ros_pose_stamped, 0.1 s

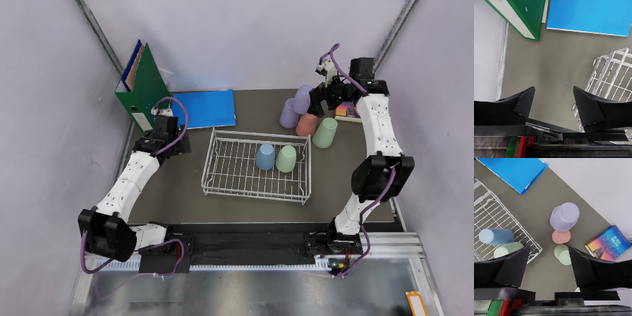R 451 -258 259, 57 51 -64, 68 -73 2, 86. L 315 282 182, 65 21 -73, 25 -97 -6, 86. Camera -163 8 944, 49 4 -87, 0 -100 -4
right_pose: {position: {x: 0.4514, y: -0.2584, z: 0.2588}, orientation: {x: -0.841, y: -0.334, z: -0.400, w: 0.146}}
right_gripper: {position: 0.0861}
left_pose: {position: {x: 0.3155, y: 0.2820, z: 0.1816}, orientation: {x: -0.925, y: -0.104, z: -0.358, w: 0.075}}
left_gripper: {position: 0.0862}

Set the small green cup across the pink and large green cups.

right_pose: {position: {x: 0.4181, y: -0.2328, z: 0.2501}, orientation: {x: -0.826, y: -0.380, z: -0.375, w: 0.180}}
right_gripper: {position: 0.0862}
left_pose: {position: {x: 0.3153, y: 0.2820, z: 0.1815}, orientation: {x: -0.925, y: -0.104, z: -0.358, w: 0.075}}
